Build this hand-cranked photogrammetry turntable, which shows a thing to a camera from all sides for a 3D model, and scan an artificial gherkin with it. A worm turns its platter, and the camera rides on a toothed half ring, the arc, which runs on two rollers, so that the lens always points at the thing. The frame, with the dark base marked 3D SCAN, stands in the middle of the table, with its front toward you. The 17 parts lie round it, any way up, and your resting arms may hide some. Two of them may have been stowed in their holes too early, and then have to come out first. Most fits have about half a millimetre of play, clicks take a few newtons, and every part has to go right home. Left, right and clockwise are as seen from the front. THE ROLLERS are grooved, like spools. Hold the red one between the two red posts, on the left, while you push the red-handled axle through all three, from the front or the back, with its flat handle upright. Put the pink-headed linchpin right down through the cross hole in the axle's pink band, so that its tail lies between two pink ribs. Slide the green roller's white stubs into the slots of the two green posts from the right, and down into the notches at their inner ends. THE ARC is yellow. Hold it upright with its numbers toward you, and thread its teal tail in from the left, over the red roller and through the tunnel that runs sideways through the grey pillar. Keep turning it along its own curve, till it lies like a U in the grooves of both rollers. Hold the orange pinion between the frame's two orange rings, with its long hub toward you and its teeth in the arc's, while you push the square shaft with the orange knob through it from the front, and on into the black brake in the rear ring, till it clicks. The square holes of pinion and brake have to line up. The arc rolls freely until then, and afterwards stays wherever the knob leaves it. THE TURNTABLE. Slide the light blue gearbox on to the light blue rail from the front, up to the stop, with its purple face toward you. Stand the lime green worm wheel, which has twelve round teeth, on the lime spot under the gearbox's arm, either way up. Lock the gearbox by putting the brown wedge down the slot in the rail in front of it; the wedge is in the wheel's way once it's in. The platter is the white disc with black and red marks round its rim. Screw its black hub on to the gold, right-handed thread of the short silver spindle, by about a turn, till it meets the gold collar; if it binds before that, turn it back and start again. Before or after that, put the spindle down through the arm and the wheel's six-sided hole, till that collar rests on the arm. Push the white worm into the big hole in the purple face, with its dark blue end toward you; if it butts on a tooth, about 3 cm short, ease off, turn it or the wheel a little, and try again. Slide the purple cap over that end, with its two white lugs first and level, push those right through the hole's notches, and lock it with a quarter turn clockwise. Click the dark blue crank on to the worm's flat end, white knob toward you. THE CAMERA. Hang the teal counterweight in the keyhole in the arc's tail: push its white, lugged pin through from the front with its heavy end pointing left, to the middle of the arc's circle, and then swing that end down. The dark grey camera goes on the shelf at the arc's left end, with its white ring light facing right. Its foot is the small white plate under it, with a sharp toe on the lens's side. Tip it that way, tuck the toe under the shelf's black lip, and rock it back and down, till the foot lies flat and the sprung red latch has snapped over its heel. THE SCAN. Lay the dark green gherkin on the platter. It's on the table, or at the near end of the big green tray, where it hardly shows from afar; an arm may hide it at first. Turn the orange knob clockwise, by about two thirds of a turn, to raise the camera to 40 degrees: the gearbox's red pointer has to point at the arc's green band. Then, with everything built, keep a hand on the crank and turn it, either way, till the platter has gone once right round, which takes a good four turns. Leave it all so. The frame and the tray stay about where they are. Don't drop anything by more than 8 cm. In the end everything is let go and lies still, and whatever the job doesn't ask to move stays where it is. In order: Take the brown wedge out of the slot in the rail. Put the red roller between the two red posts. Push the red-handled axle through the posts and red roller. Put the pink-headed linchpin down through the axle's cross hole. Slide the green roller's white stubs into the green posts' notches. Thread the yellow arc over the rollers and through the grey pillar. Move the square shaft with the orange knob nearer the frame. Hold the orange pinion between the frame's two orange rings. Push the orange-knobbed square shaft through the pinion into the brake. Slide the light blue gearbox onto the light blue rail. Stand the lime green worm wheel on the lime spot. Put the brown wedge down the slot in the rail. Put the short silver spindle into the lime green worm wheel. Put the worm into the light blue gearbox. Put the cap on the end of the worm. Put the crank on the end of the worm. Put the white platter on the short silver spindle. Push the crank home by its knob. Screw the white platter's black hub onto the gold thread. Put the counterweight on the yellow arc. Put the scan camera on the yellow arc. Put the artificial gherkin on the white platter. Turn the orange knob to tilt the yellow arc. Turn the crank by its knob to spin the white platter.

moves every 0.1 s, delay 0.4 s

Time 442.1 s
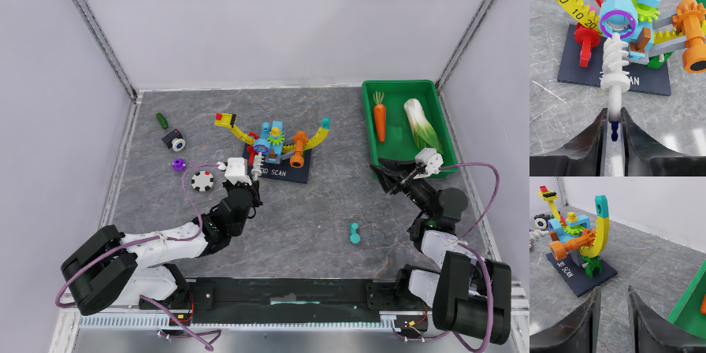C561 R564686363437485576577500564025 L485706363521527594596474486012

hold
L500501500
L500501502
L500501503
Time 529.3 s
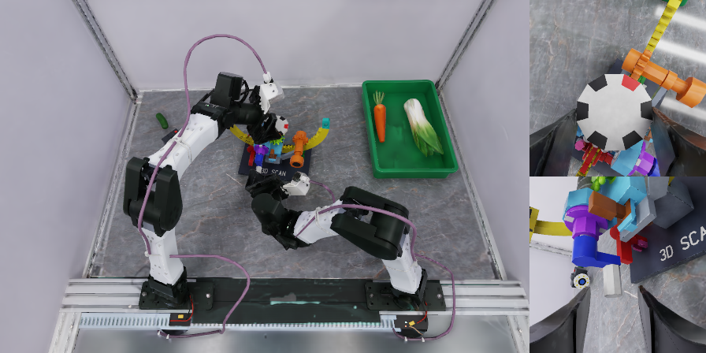C561 R488713372496516599553584489045 L502692397583549528533499405070

R499496501
R499496501
R499497501
R499497500
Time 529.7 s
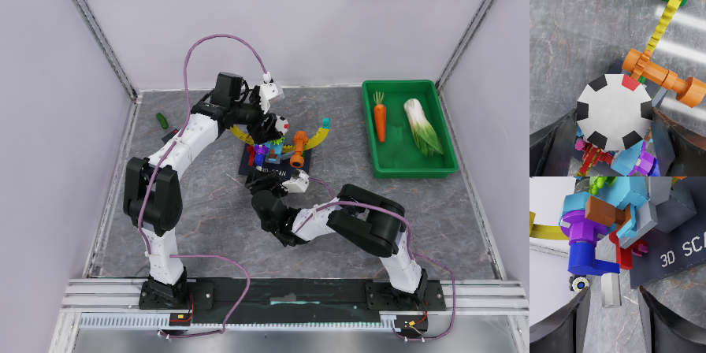C561 R488713374497515599553584489045 L502692397583549528533499405070

R500498500
hold
R500500500500500500462
R500500500500500500462
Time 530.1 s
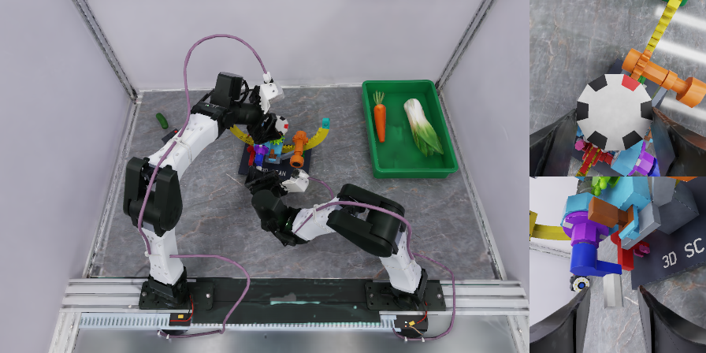C561 R487713374496514599553584490045 L502692397583549528533499405070

R500500500500500500474
R500500500500500500492
R500500500500500500492
R500500500500500500492
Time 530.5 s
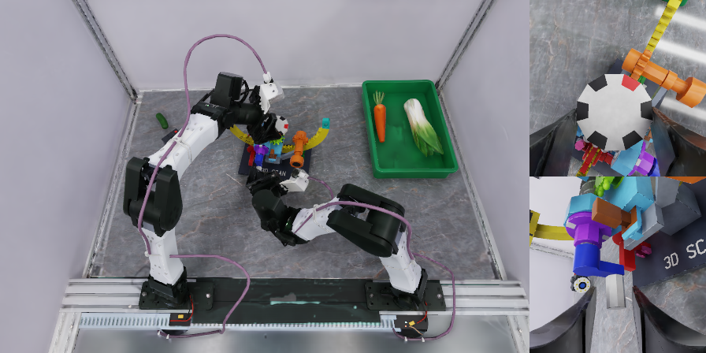C561 R487712374496514599553584490016 L502692397583549528533499405070

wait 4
R497500500
R494499500500499501490
R491499499
R490499499
R491499498
R491498498
R492498498
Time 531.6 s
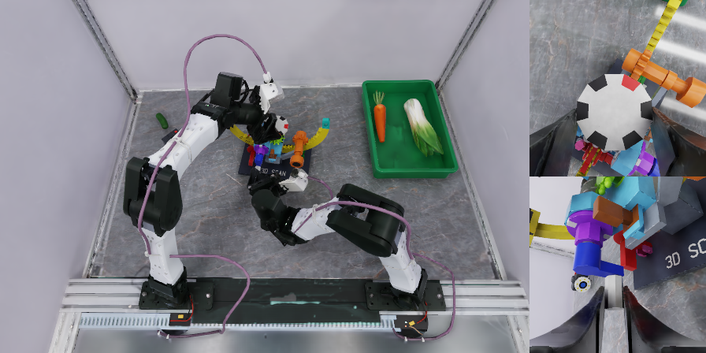C561 R486712375495514599553584491016 L502692397583549528533499405070

R492497499
R492497499
R494497499
R493496499
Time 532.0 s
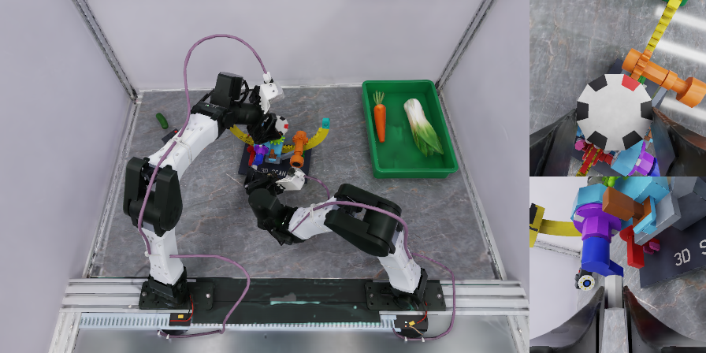C561 R484711375494513599552585492016 L502692397583549528533499405070

R493494499
R492493498
R494494498
R495493498 L502499500
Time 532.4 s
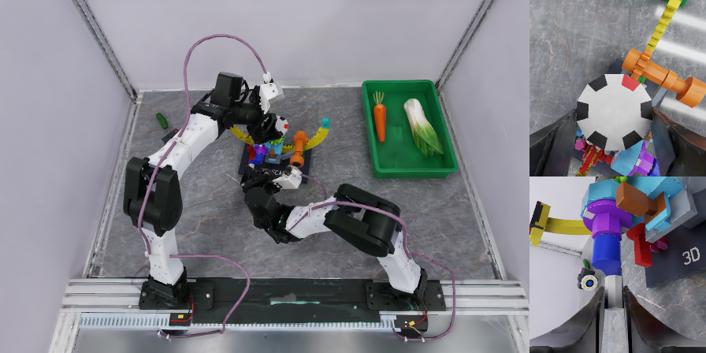C561 R482710375495513599553585492016 L502692397582549528533499405070

R495491497 L502498500
R495489498 L502498500
R496486498 L502498500
R497484498 L502498500
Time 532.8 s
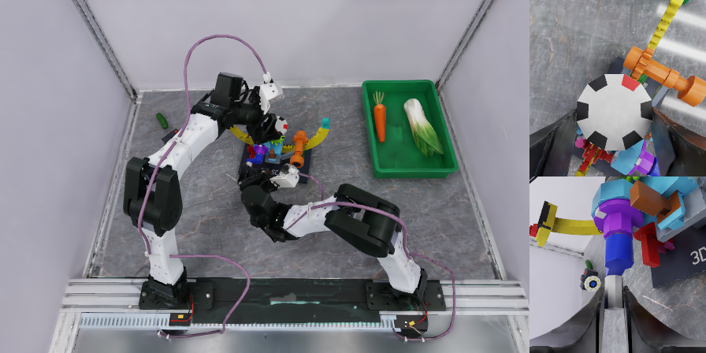C561 R481708376496513599553584491016 L501693398582550528534499406070

R499481499 L502499500
R500478500 L502499500
R500478500 L502499500
R502476499500499503490 L502499500
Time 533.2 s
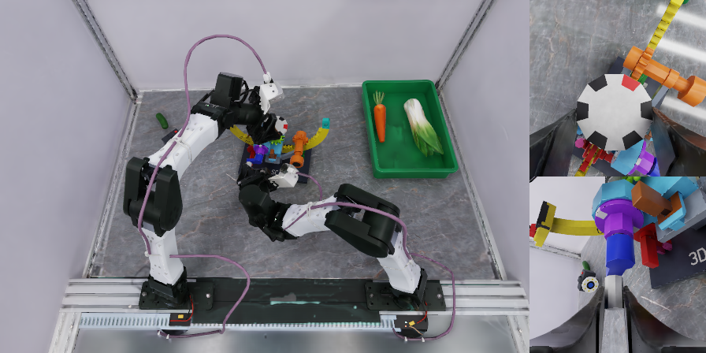C561 R481708376497514599555583490016 L501693398582550528534499406070

R503476499 L502499500
R505475499
R506475499500500503490
R509477499500501503490
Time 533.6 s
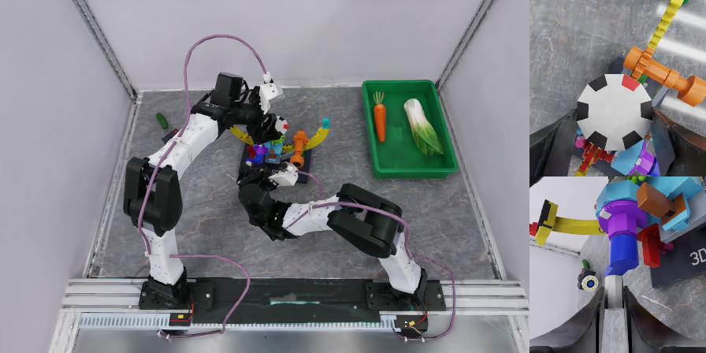C561 R480707376496515599555583490016 L501693398582550528533499406070

R511479498
R512481498
R514483498
R516486498
